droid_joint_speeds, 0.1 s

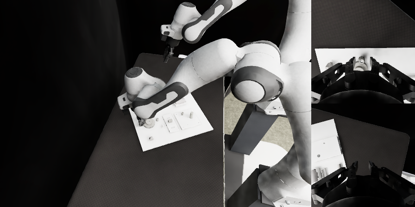R joints -36 19 28 -125 -1 157 -73, 626 -319 148, 29 10 -95, 32 -95 0, 33. L joints -17 40 5 -98 -7 138 -87, 657 97 44, 0 -3 -100, 56 -83 2, 42. Camera 407 676 890, 18 -63 -75, -96 -27 0

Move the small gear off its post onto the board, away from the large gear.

[0.00, 0.00, 0.00, 0.00, 0.00, 0.00, 0.00, 0.62, -0.01, 0.01, 0.00, 0.00, 0.00, -0.01, -0.01, 0.50]
